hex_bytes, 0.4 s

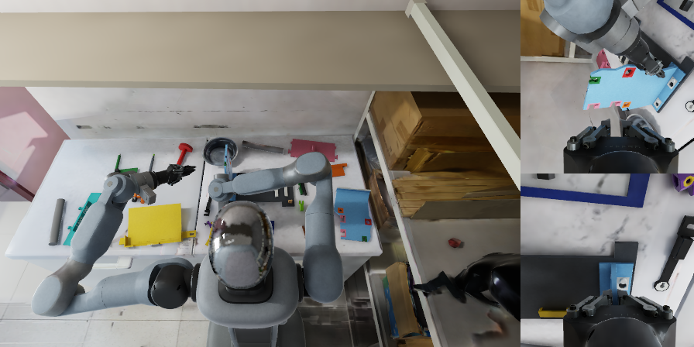R -154 1125 661, -1 87 50, -100 0 -2, 8. L -284 918 648, 69 43 59, -34 90 -26, 15. Camera 1177, -1 83 56, 100 1 0

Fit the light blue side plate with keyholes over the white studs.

7F980C8078048097F3CAF800800800800800800D86
